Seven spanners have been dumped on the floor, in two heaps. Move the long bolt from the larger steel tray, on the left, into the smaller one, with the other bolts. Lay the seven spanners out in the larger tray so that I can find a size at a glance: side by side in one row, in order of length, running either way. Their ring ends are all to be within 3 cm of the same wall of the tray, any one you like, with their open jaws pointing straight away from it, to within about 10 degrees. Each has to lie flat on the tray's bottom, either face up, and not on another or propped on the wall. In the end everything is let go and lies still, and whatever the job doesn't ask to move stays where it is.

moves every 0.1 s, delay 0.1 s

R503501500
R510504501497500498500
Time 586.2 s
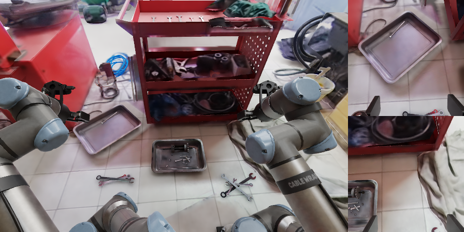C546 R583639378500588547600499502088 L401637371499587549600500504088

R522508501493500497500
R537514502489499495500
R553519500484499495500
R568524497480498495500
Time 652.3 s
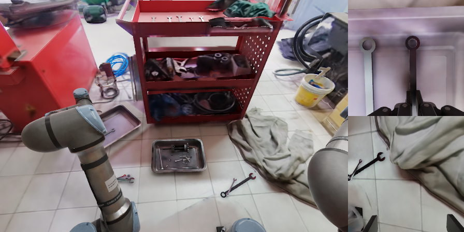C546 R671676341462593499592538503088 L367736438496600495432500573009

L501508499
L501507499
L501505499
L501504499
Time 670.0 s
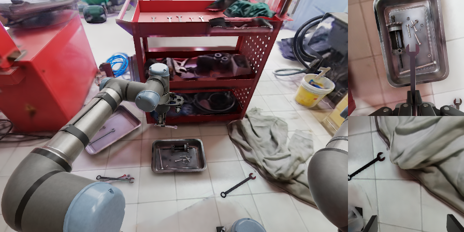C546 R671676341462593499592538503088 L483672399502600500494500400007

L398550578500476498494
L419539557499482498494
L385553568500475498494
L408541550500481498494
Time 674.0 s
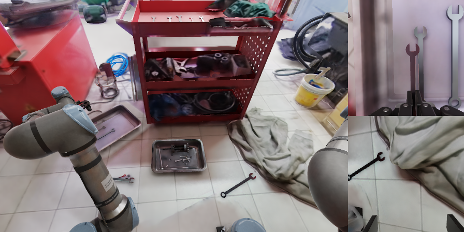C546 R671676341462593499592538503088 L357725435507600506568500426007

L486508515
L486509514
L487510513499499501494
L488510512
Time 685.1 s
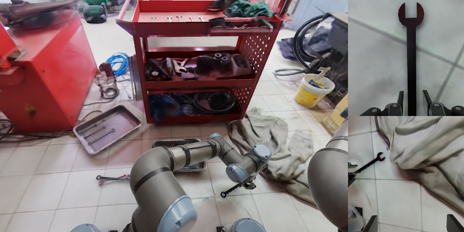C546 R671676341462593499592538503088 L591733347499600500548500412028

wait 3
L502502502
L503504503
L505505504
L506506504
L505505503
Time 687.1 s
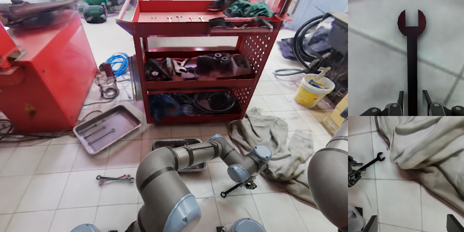C546 R671676341462593499592538503088 L594737348500600500548500412028

L499505500
L499505500
L499505500
L499505500
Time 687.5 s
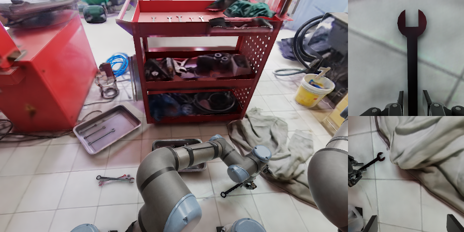C546 R671676341462593499592538503088 L594738349500600500548500412028

L499505500
L499505499
L499504499
L499504499
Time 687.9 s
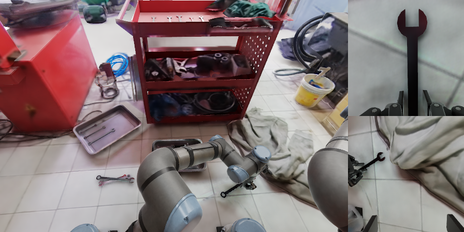C546 R671676341462593499592538503088 L594739349500600500548500412028

L499503499
L498502499
L498502499
L498501499
L499501500
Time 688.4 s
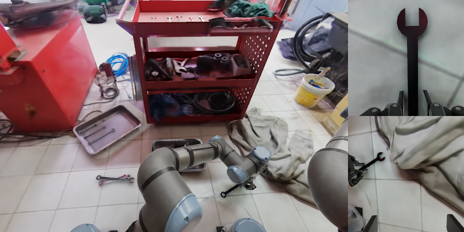C546 R671676341462593499592538503088 L594739348500600500548500412028

hold
hold
hold
L500499500500501500473
L500499500500501500473
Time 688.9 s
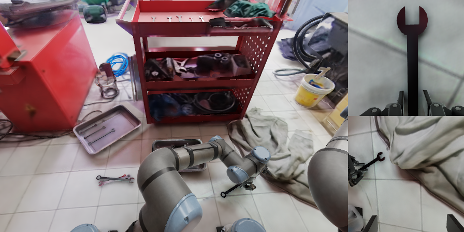C546 R671676341462593499592538503088 L593740348499600500548500412028

L500499500500501500473
hold
L500499500500500500487
L500500500500500500487
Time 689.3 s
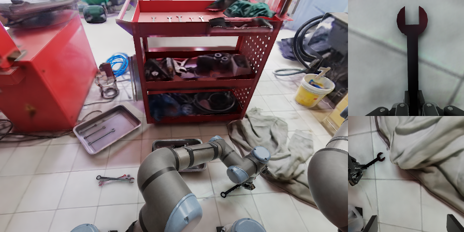C546 R671676341462593499592538503088 L593740348499600499548500412014

L500500500500500500487
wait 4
L500497500
L500495500
L500487500
L501479501
L501463501
L501450501
L491438499501504499490
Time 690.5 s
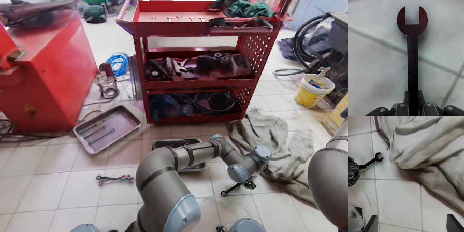C546 R671676341462593499592538503088 L593734348499600499548500412014

L480429498500508499490
L463428496500511499490
L448430494500512500490
L435435492500510500490
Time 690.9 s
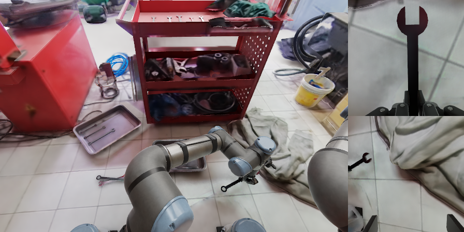C546 R671676341462593499592538503088 L588717348500600500542500409014

L447452493500506500490
L442456492500504500490
L438457491
L430454490
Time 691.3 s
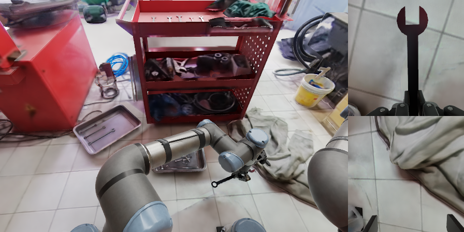C546 R671676341462593499592538503088 L574705345500600500537500407014

L423450490
L440462492
L438461492
L436460491
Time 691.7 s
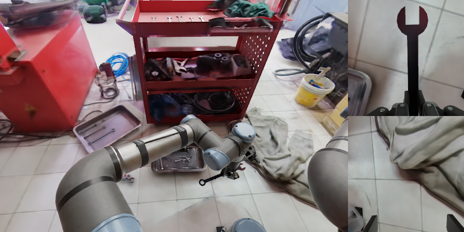C546 R671676341462593499592538503088 L557694342500600500536500407014

L429455490
L423451490
L440462492
L438461491
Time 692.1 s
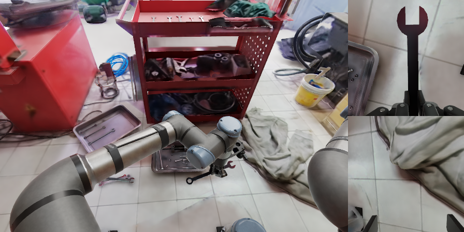C546 R671676341462593499592538503088 L541683340500600500536500407014

L436460491
L430455490
L424451490
L440462492
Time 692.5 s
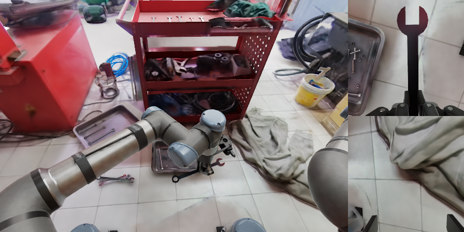C546 R671676341462593499592538503088 L525672337500600500536500407014

L438461491
L436460491
L429455490
L444465492
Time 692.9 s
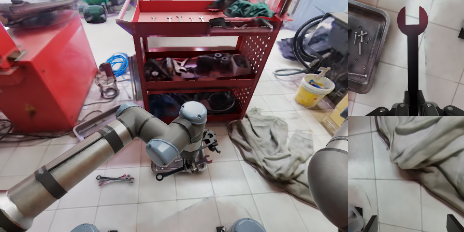C546 R671676341462593499592538503088 L510662335500600500536500407014

L460475494
L477487496
L489494498
L495498499
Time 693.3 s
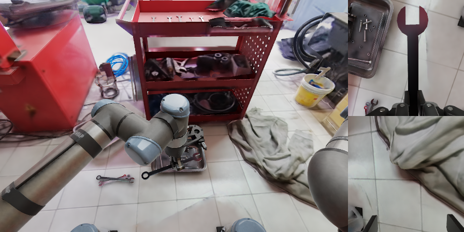C546 R671676341462593499592538503088 L501656333500600500536500407014

L498499500
hold
hold
hold
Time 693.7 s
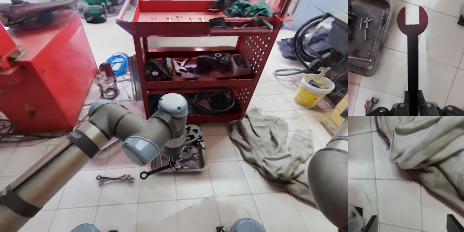C546 R671676341462593499592538503088 L500656333500600500536500407014

hold
L500503507
L498510527500498500490
L492522558500495500490
L481537594500492500490
L464553628500489500490
L466546608500491500490
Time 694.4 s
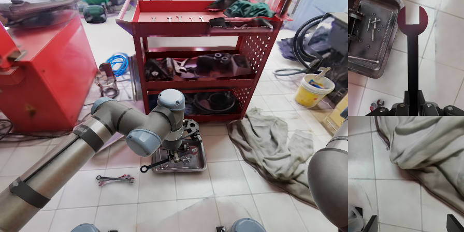C546 R671676341462593499592538503088 L497662348500600500540500408014

L445558626500490500490
L454544592500493500490
L429559611500490500490
L442546584500493500490
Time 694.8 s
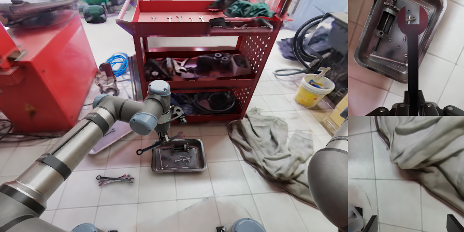C546 R671676341462593499592538503088 L487673372500600500547500411014

L411563602500490500490
L428549577500492500490
L396566590500490500490
L417552566500492500490
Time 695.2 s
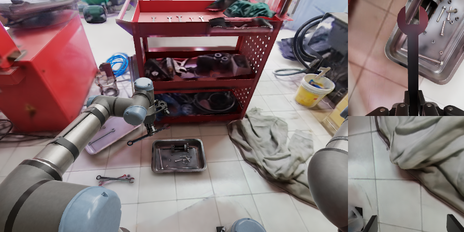C546 R671676341462593499592538503088 L466687397500600500554500416014

L387567573500490500490
L412552553500493500490
L386565555500491500490
L412550538500493500490
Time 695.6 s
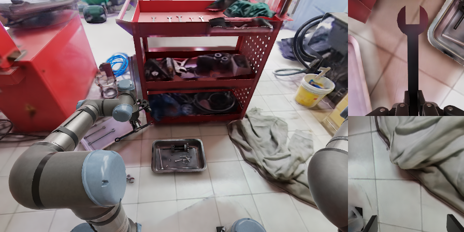C546 R671676341462593499592538503088 L441701412500600500560500420014

L392559537500492500490
L385563530500492500490
L407551522500493500490
L412548515500494500490
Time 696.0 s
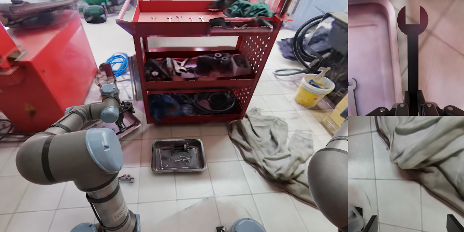C546 R671676341462593499592538503088 L415715420500600500565500424014

L432537509500495500490
L453526505500497500490
L470517502
L484510501
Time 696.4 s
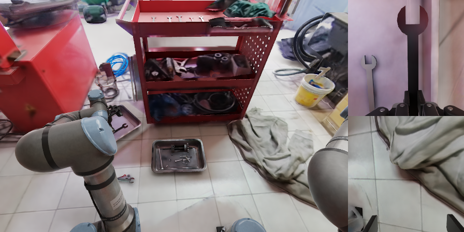C546 R671676341462593499592538503088 L401723421500600500567500426014

L492505500
L497503500
L499502500
hold
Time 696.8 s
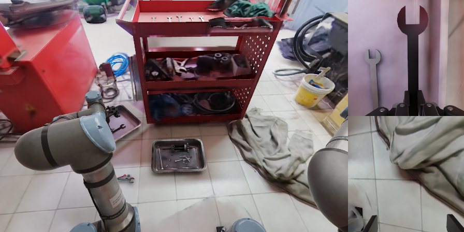C546 R671676341462593499592538503088 L398724421500600500568500426014

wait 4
L500504500
L500508500
L500512500
L500515500
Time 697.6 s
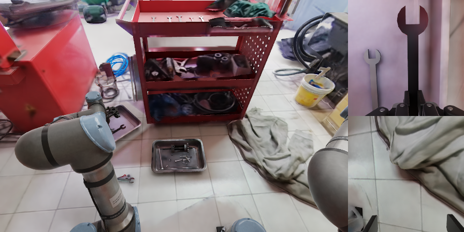C546 R671676341462593499592538503088 L398726421500600500568500426014

L500517500
L500518500
L500515500
L500512500
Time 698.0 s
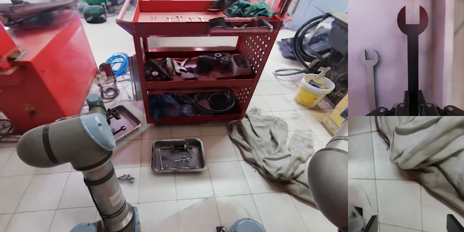C546 R671676341462593499592538503088 L398730421500600500568500426014

L500513500
L500515500
L500516500
L500516500
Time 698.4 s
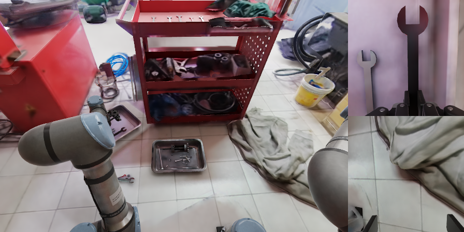C546 R671676341462593499592538503088 L398733421500600500568500426014

L500514500
L500512500
L500510500
L500509500
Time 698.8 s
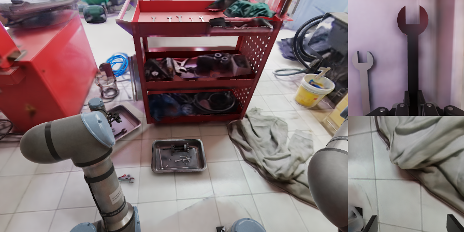C546 R671676341462593499592538503088 L398737421500600500568500426014

L500507500
L500506500
L500504500
L500503500
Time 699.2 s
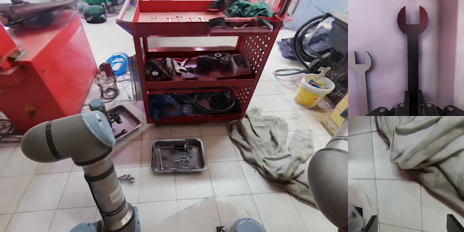C546 R671676341462593499592538503088 L398738421500600500568500426014

hold
hold
L500500500500500500514
L500500500500500500506
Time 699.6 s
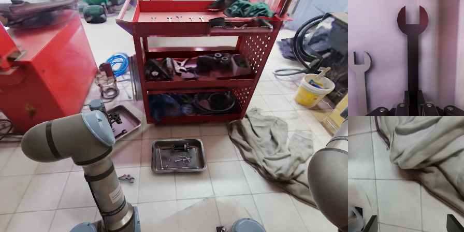C546 R671676341462593499592538503088 L398739421500600500568500426014

L500500500500500500506
L500500500500500500506
hold
hold
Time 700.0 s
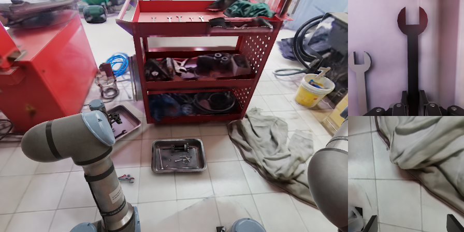C546 R671676341462593499592538503088 L398739421500600500568500426020

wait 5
L500498500
L500495500
L500487500
L500479500
L499463501
L499450501
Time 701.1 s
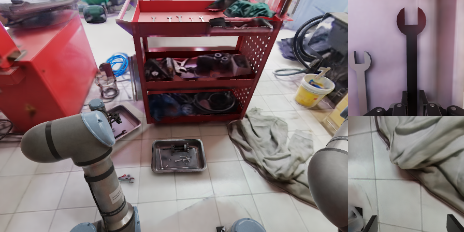C546 R671676341462593499592538503088 L398736421500600499568499426020

L500437491500504500505
L501428480501508500505
L501442481501508500500
L501458484501506500500
